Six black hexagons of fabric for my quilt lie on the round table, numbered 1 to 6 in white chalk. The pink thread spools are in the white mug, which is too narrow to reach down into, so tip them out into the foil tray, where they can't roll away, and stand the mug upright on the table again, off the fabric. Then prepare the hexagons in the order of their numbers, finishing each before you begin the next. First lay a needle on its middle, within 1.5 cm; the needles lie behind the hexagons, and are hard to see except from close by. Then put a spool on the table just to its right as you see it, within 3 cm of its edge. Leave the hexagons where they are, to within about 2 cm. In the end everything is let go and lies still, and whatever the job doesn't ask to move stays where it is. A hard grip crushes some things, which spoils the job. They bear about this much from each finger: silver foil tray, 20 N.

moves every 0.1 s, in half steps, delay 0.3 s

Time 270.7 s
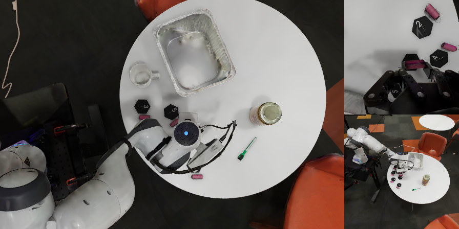C585 R516782244505600493425499434047e428648206

R502548478510498506490
R511546486510500504490
R518540490506500502490
R520538494
R522534495
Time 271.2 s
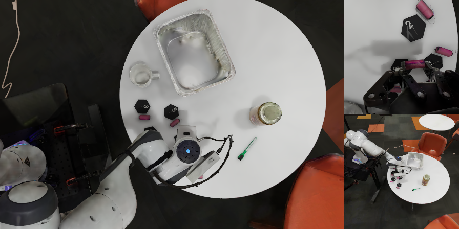C585 R512791238499600498425498434047e429653200

R522530495
R525526495
R525524495
R524524492
R524526492
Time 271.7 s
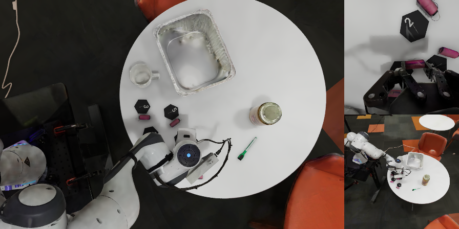C585 R512796238498600500424499435047e431657199

R524522492
R524516492
R524510492
R523506491
R523506491
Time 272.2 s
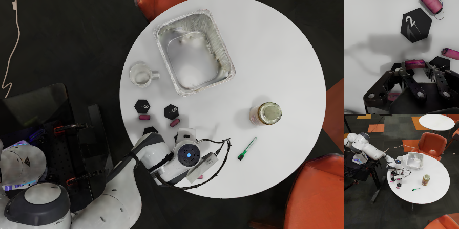C585 R512799239498600501424499435047e432659199

R519506493
R512506496
R506504499
hold
hold
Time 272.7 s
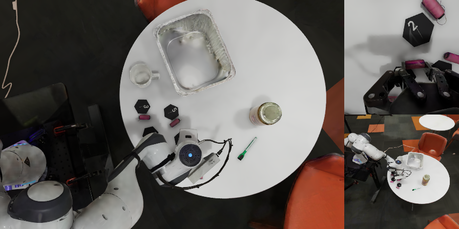C585 R515800237499600499425499434047e433660200

hold
hold
hold
hold
hold
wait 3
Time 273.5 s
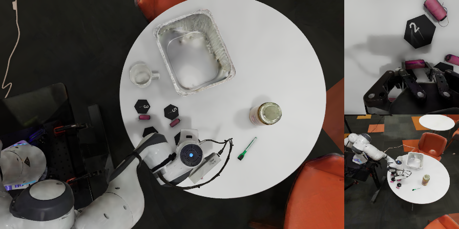C585 R515800237499600499425499434047e433660200

hold
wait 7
R498498499500500500514
R498498499500500500513
R498498499500500500513
R498498499500500500507
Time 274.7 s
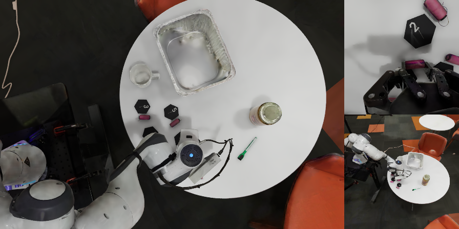C585 R515800238499600500425499434047e433660200

hold
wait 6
R499480502
R499464502
R490432501503500502500
R481406497504500505500
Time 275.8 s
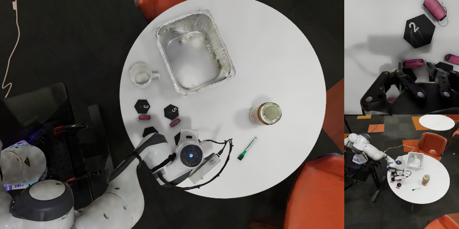C585 R515800237499600500425499434060e433660200

R447390490510498514500
R416386482517498522500
R399400480520498525500
R394416477522498526500
R409440482517498522500
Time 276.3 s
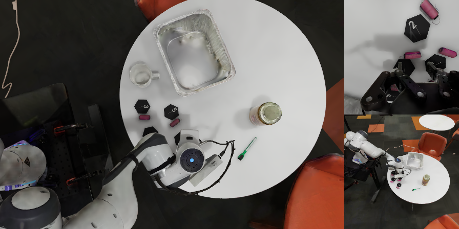C585 R512785239496600507425502434060e426652196

R429456488514498519500
R457472496507498512500
R478482500503498507500
R492488502
R497488501
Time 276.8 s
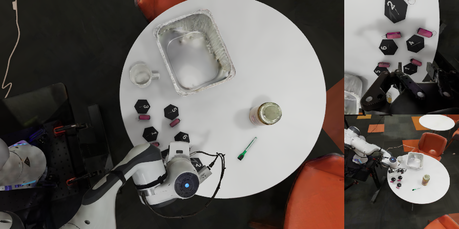C585 R497774235485597519425501434060e416643188

R501488498
R502488497
R503488495
R505490496
R505494496
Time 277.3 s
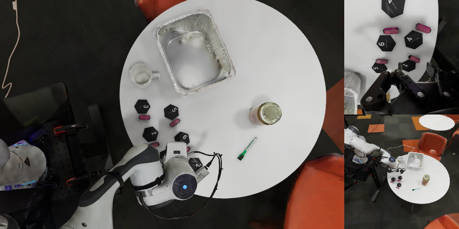C585 R495774236484597520425501434060e415642188

R507498497
R506502499
R504502500
R502504501
R501504503
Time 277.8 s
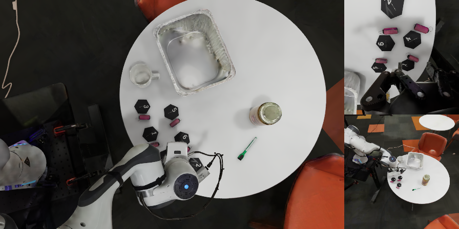C585 R496772235483597519425500434060e415641188

R501504503
R501504503
R501504503
R501504503
R501504503
R501504503
R501504503
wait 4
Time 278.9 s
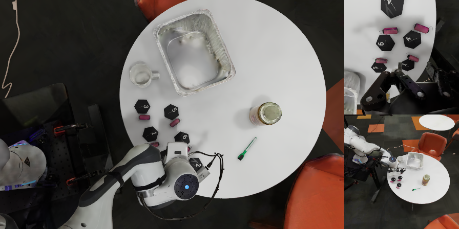C585 R495772236483597519425500434060e415642188

hold
hold
hold
hold
hold
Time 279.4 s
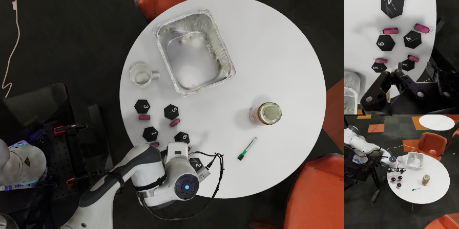C585 R496772236483597519425500434060e415642188

hold
hold
hold
hold
hold
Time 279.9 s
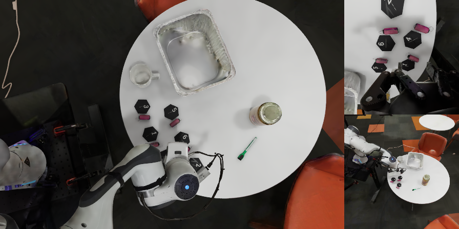C585 R496772236483597519425500434060e415642188

hold
hold
hold
hold
hold
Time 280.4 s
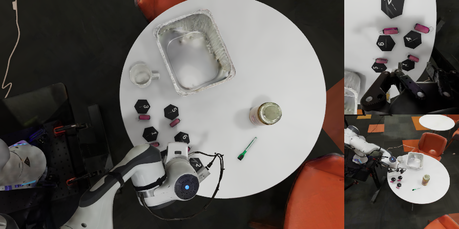C585 R496772236483597519425500434060e415642188

done
